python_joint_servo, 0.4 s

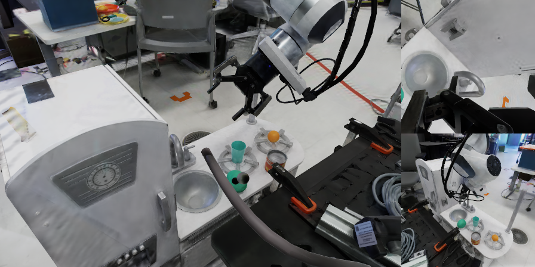R joints -33 43 31 -119 61 146 -23, 570 119 299, 17 75 -63, 60 44 67, 88. Camera 124 463 685, 65 -41 -64, -54 -84 0
arm.servo_j([-0.569, 0.755, 0.540, -2.083, 1.057, 2.547, -0.406])
arm.gripper.move(0.088)

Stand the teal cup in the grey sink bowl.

arm.servo_j([-0.515, 0.844, 0.443, -1.944, 0.653, 2.533, -0.897])
